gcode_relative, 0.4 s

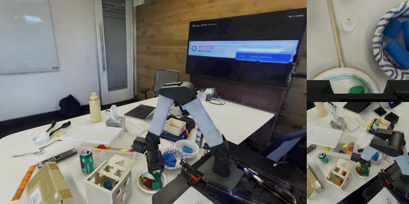R 264 103 25, 19 -34 -92, -60 -78 16, 28. Camera -168 566 649, 68 -66 -33, -69 -73 3

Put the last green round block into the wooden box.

G91 G1 X17.2 Y7.5 Z56.8 A2.1 B-5.0 C0.0 S16.4
